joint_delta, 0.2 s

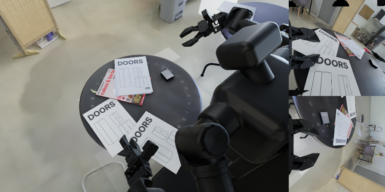R joints -5 -62 7 -92 -30 15 51, 534 -353 137, 52 60 -61, 81 -56 14, 63. L joints 58 23 22 -127 -28 -11 -19, 287 288 50, 83 -27 -49, -56 -45 -69, 45. Camera -59 484 981, 43 -38 -82, -66 -75 0

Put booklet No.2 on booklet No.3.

R500500500500500500500499 L521496527564436406612501
